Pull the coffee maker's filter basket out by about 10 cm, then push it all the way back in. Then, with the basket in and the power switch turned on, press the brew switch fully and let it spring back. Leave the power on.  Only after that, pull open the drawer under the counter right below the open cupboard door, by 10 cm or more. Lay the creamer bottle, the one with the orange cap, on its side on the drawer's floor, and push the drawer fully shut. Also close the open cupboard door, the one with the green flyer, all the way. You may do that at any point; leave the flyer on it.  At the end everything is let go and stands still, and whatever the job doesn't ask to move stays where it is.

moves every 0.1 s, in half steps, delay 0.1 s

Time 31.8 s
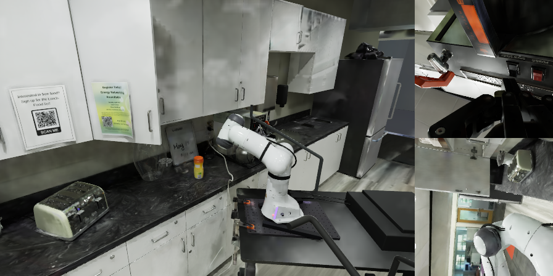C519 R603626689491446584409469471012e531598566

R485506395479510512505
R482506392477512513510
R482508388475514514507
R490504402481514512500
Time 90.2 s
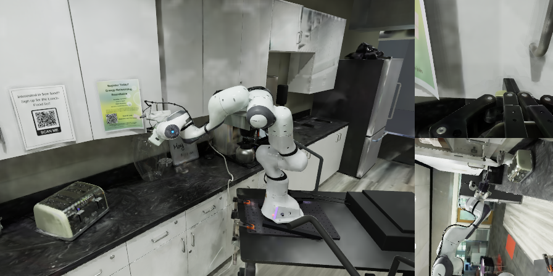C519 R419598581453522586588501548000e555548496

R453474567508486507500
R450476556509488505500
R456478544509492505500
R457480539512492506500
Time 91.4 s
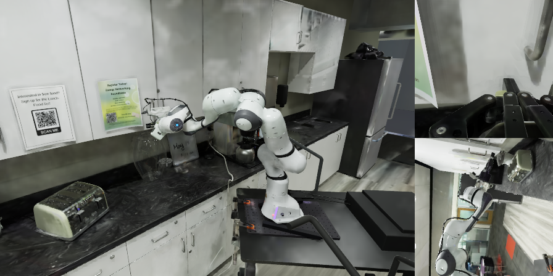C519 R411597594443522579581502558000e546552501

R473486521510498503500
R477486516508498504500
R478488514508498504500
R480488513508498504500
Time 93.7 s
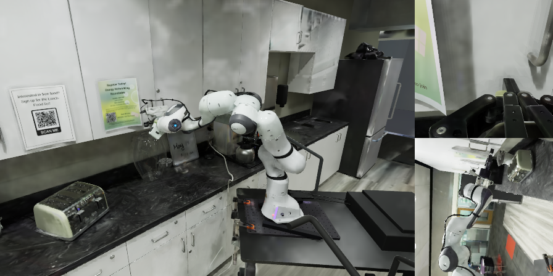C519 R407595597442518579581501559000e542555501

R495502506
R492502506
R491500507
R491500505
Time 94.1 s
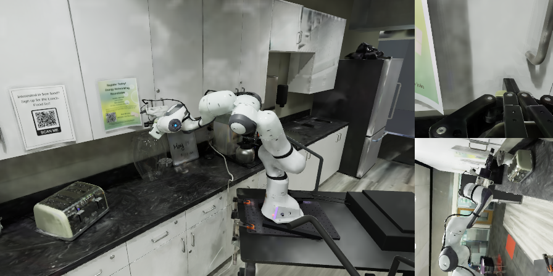C519 R407595598442518579581501559000e542555501

R492498503
R499500496
R506500488
R522502470
R539504455
R554508443
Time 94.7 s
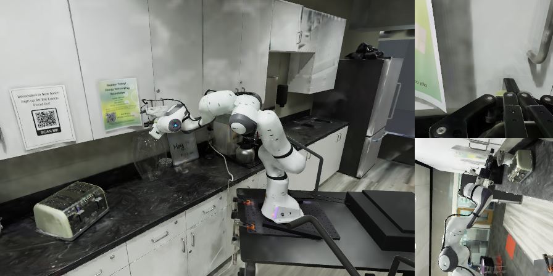C519 R407595596441518578580500560000e544554500

R565508440
R570512441501506502528
R573512444500506500528
R571514448498506501540
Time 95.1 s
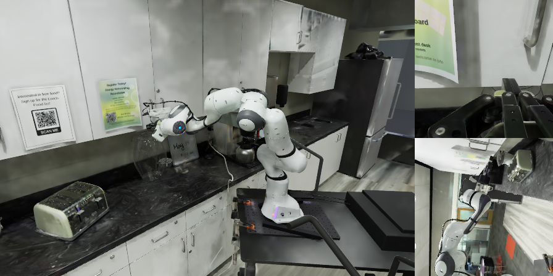C519 R414596586440518578579500561012e551550497

R567512453498506501540
R559510465498506501535
R552508472498504501540
R543504480500504503540
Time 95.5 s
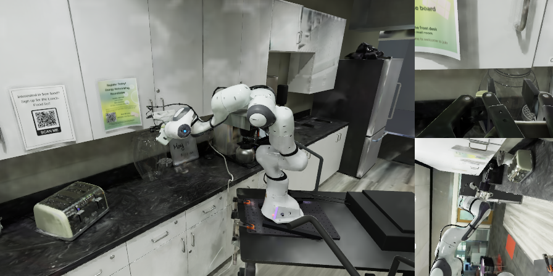C519 R420598579440519578580500561047e559546496

R539500485501504502536
R533496487501506502527
R530494490502506503518
R524492494502506503509
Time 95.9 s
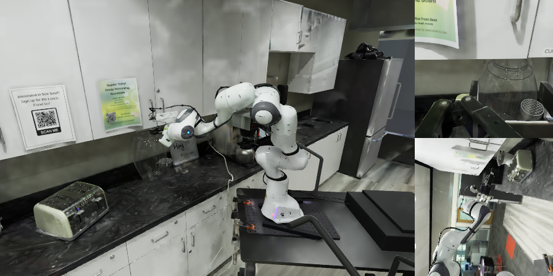C519 R424599576440519578579500561082e563544495

R524492494502506503506
R524490494502504503506
R522488496501504504505
R517486499501506504500
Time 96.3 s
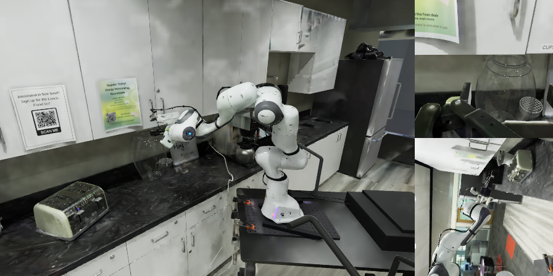C519 R426600574440520578579500561088e565544495

R512486503502506506500
R511484507504506505500
R511484507504506505500
R509484505504506505500
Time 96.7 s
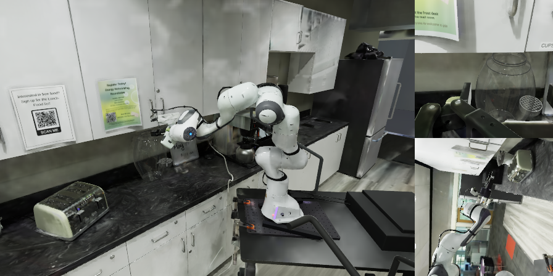C519 R426600574441519578580500560088e566544495

R508486504
R504492502
R504496502
hold
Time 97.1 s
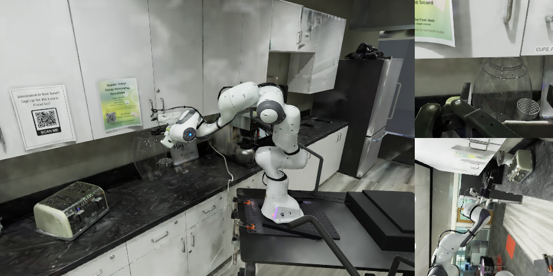C519 R427598574442517580581500559088e567543495

hold
hold
hold
hold
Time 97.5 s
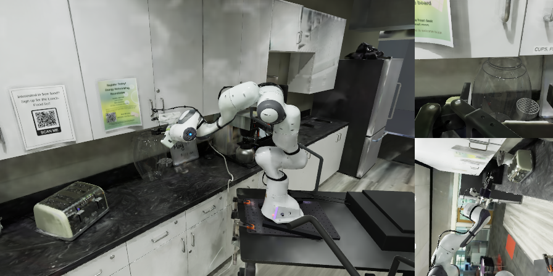C519 R428598575442518580581501559088e567543495

hold
hold
hold
hold
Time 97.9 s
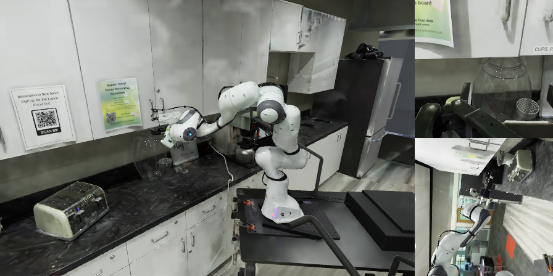C519 R428598575442518580581501559088e567543495

hold
hold
hold
hold
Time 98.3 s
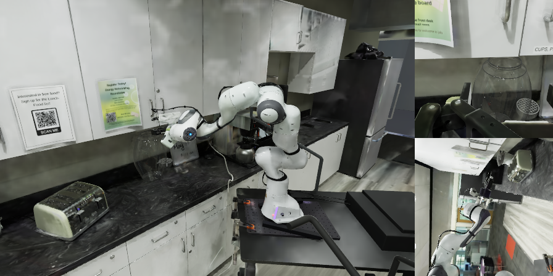C519 R428598575442518580581501559088e567543495

hold
hold
hold
hold
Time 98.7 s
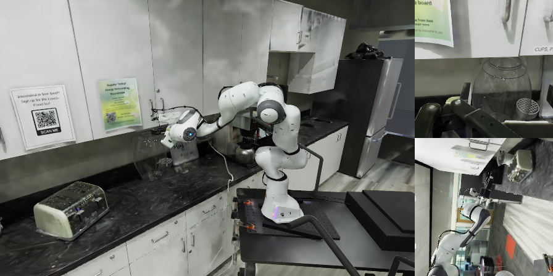C519 R428598575442518580581501559088e567543495

done
